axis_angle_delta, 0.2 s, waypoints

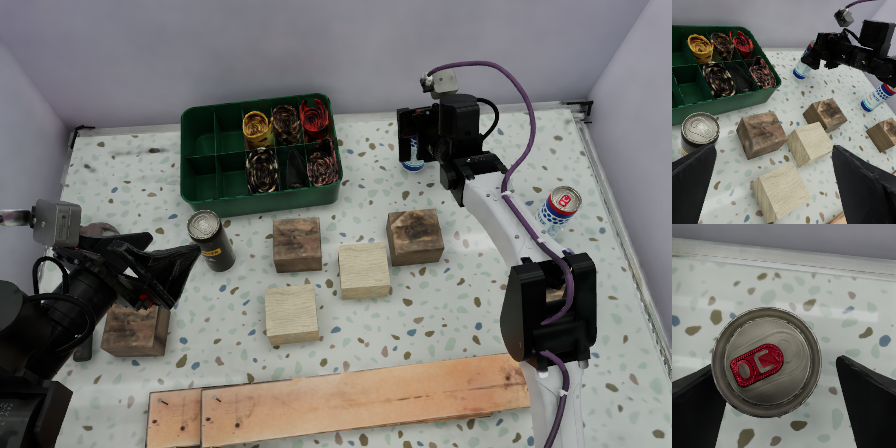R 665 -155 90, 85 20 -49, 23 -97 -1, 76. L 314 218 316, 90 -42 -11, -34 -85 39, 85. Camera 49 -7 872, 47 2 -88, 2 -100 -1

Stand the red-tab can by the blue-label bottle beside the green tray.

right position: -2.1 -1.4 2.6; rotation: -0.11 0.59 -0.80 1.3; gripper: 7.6
left position: 0.0 0.0 0.0
